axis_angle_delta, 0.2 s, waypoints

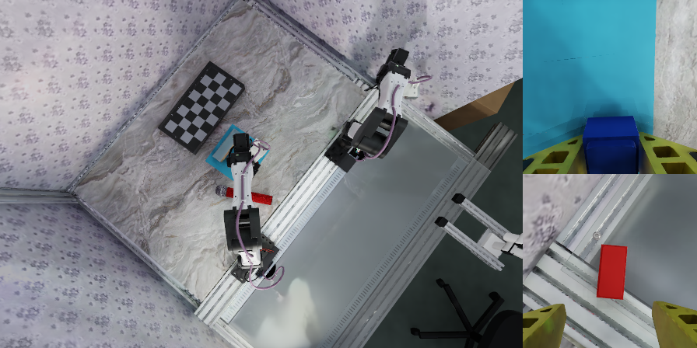R -28 -517 96, -42 -28 -86, -58 82 1, 60. L 245 24 17, -1 -11 -99, -100 -4 2, 30. Camera 113 105 1087, 7 -8 -99, -78 -63 0

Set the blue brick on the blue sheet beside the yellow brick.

right position: -0.7 -0.3 -0.9; rotation: -0.03 0.39 -0.92 1.8; gripper: 6.0
left position: 0.1 -0.1 0.1; rotation: -0.77 -0.64 -0.01 0.6; gripper: 5.2
